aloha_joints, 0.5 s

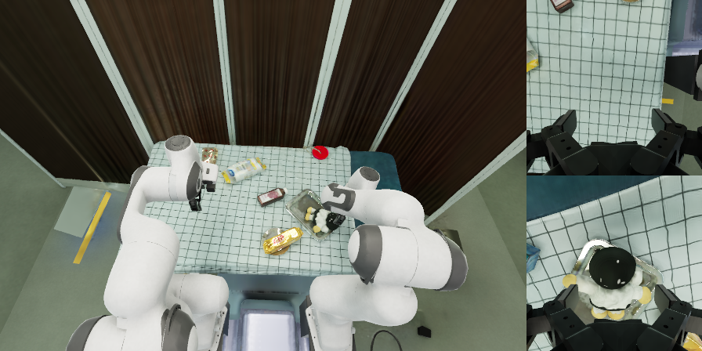R joints -4 -11 -7 -160 6 149 49, 376 -310 137, 2 8 -100, -94 34 1, 85. L joints 1 -41 1 -153 0 114 46, 338 257 323, 3 -1 -100, -100 -1 -3, 85. Camera -155 31 1224, 55 -1 -83, 1 -100 2
[0.014, -0.710, 0.012, -2.668, 0.001, 1.984, 0.800, 1.00, -0.074, -0.194, -0.115, -2.787, 0.113, 2.600, 0.851, 1.00]

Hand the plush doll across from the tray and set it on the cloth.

[0.014, -0.710, 0.012, -2.668, 0.001, 1.984, 0.800, 1.00, -0.070, -0.133, -0.126, -2.773, 0.150, 2.644, 0.831, 1.00]
